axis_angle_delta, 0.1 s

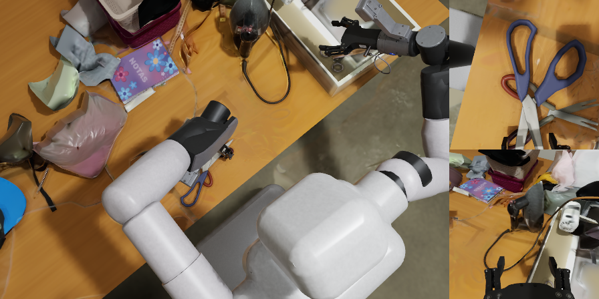R 365 -427 263, 77 30 -57, 38 -92 3, 70. L 362 -35 35, 0 0 -100, 94 34 0, 65. Camera 103 146 1241, 20 -16 -97, -63 -78 0

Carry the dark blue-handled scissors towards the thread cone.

left position: 0.0 0.0 -0.7; rotation: -0.01 0.63 0.78 0.1; gripper: 6.4
